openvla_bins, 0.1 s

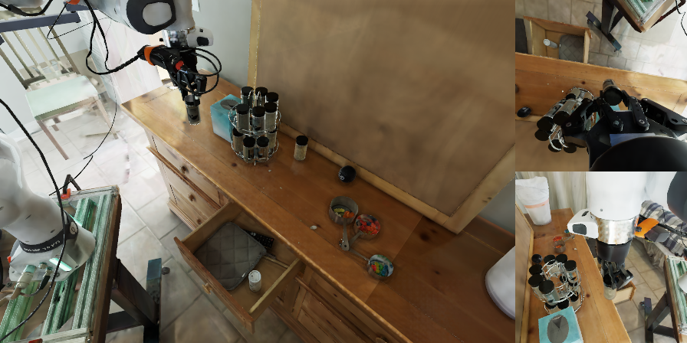R -208 -225 862, -1 69 72, -82 -42 38, 44. Camera 736, 0 -68 -74

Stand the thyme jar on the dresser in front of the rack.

128 136 136 128 132 132 14
